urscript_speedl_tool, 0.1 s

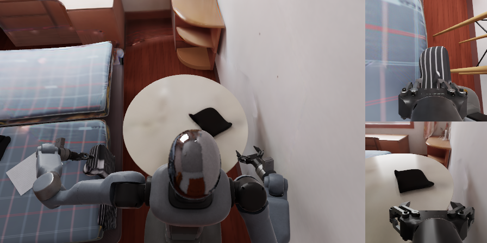R 367 1141 443, -21 57 80, 97 0 26, 103. L -566 1362 453, 43 89 19, 90 -44 3, 39. Camera 1622, 2 88 47, 100 -2 0

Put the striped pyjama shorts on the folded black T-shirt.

speedl(in_tool([0.000, 0.000, 0.000, 0.00, 0.00, 0.00]), a=5) # right
rq_move(0) # right
speedl(in_tool([0.022, 0.073, -0.096, -0.13, 0.10, -0.17]), a=5) # left
rq_move(255) # left
